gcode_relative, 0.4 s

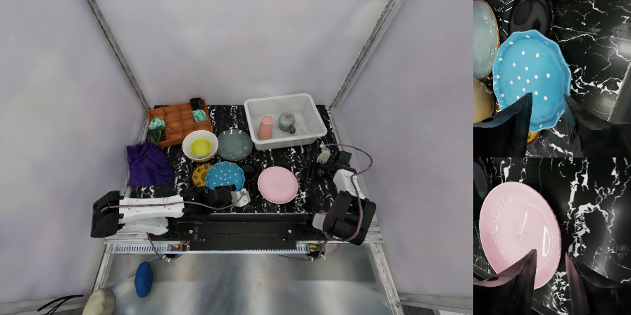R 243 -301 82, 53 48 -70, 14 -86 -49, 33. L 147 50 118, 55 -55 -63, -83 -25 -50, 34. Camera -178 15 971, 51 0 -86, 0 -100 0

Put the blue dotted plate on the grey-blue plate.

T2 G91 G1 X-1.6 Y-0.1 Z-1.4 A0.0 B-0.1 C-0.4 S34.0
